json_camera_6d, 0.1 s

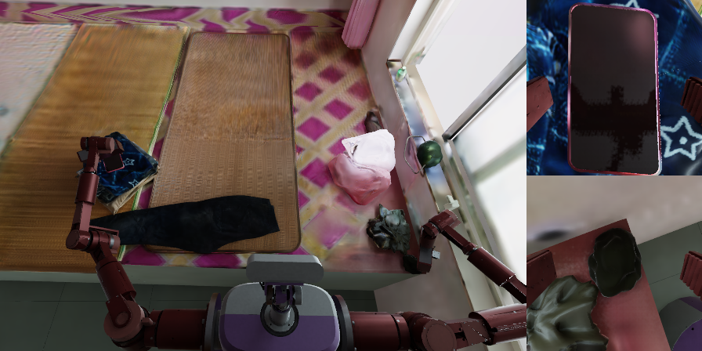R 697 365 1188, 34 58 74, -35 81 -47, 92. L -739 -94 1309, -23 9 97, 89 -38 25, 92. Camera 1310, 2 -50 -87
{"right": {"position": [0.697, 0.365, 1.188], "rotation": [0.875, 0.100, -0.474, -0.350, 0.808, -0.474], "gripper": 0.092}, "left": {"position": [-0.739, -0.094, 1.309], "rotation": [-0.391, -0.920, -0.009, 0.890, -0.381, 0.251], "gripper": 0.092}}

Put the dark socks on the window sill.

{"right": {"position": [0.697, 0.365, 1.188], "rotation": [0.875, 0.100, -0.474, -0.349, 0.808, -0.474], "gripper": 0.092}, "left": {"position": [-0.728, -0.091, 1.269], "rotation": [-0.396, -0.918, -0.016, 0.887, -0.387, 0.253], "gripper": 0.092}}
